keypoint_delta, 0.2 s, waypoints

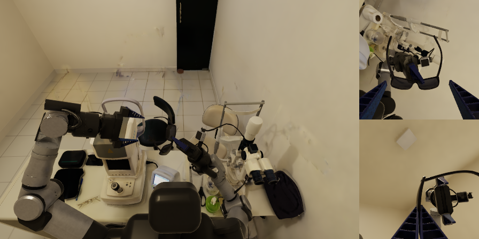R -32 573 433, -54 -84 2, -55 37 75, 5. L -172 546 458, 80 50 34, 31 -82 48, 102. Camera 1178, -1 73 68, 100 1 0

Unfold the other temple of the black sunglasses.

R500500500497502504502498496 L500502499503496500497504499
